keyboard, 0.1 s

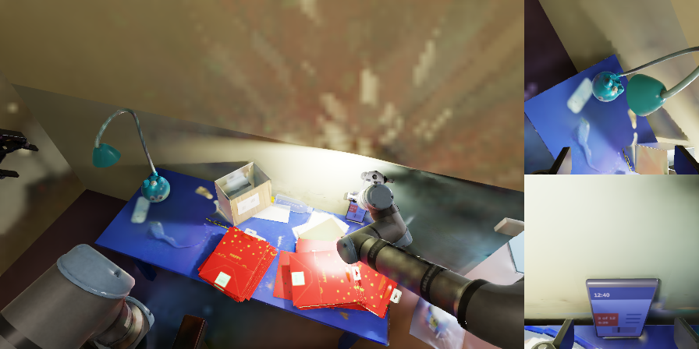R 397 889 677, 19 81 56, 95 0 -32, 87. L -633 531 539, 25 79 56, 64 -57 51, 88. Camera 1039, 0 73 68, 100 0 0

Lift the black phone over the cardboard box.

R> d1 f4 w3 L> x1
